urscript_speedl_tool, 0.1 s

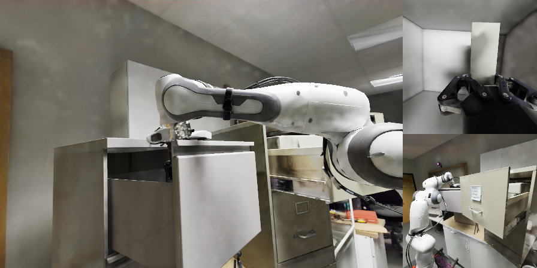R -51 115 620, 10 97 21, 81 4 -58, 55. Camera 620, 1 -10 100, 100 5 0

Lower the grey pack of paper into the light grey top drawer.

speedl(in_tool([0.004, 0.005, 0.000, 0.02, 0.02, 0.02]), a=5)
rq_move(209)
